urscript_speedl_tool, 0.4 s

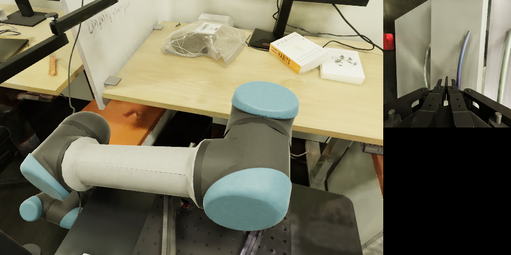R -495 962 602, 14 64 75, 22 -76 61, 1. Camera 1053, 0 71 71, 100 0 0

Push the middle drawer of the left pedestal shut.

speedl(in_tool([-0.004, 0.019, 0.024, -0.03, -0.01, 0.00]), a=5)
rq_move(254)
